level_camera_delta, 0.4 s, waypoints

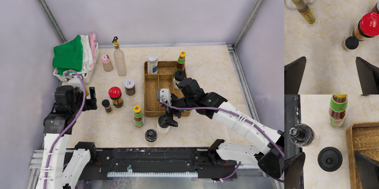R 66 765 335, -81 59 5, 6 1 100, 86. L -290 722 394, 0 58 82, 100 1 0, 88. Camera 952, -3 87 50, 100 4 0

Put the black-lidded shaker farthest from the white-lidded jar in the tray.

R497532503501501502501 L500500500
